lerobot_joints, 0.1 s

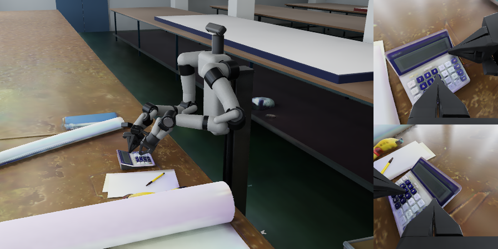R joints 10 5 -27 -118 -11 54 -29, 513 79 32, 48 66 -58, 71 -68 -18, 0. L joints 1 56 -14 -131 54 53 2, 476 153 46, 47 -41 -78, -52 -84 13, 0. Torso joints 686. Base. Camera 853 1862 823, -31 -89 -34, -94 33 0
{"right_j1.pos": 10.0, "right_j2.pos": 5.4, "right_j3.pos": -27.4, "right_j4.pos": -118.0, "right_j5.pos": -10.7, "right_j6.pos": 54.3, "right_j7.pos": -29.2, "right_grip.pos": 0, "left_j1.pos": 0.6, "left_j2.pos": 56.1, "left_j3.pos": -14.2, "left_j4.pos": -130.8, "left_j5.pos": 53.5, "left_j6.pos": 53.4, "left_j7.pos": 1.6, "left_grip.pos": 0, "t1.pos": 685.9, "forward.pos": 0.0, "left.pos": 0.0, "turn_left.pos": 0.0}

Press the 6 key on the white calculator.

{"right_j1.pos": 10.2, "right_j2.pos": 5.7, "right_j3.pos": -27.6, "right_j4.pos": -117.8, "right_j5.pos": -10.6, "right_j6.pos": 55.6, "right_j7.pos": -29.3, "right_grip.pos": 0, "left_j1.pos": 0.6, "left_j2.pos": 55.9, "left_j3.pos": -14.7, "left_j4.pos": -130.4, "left_j5.pos": 52.4, "left_j6.pos": 53.4, "left_j7.pos": 1.0, "left_grip.pos": 0, "t1.pos": 685.9, "forward.pos": 0.0, "left.pos": 0.0, "turn_left.pos": 0.0}
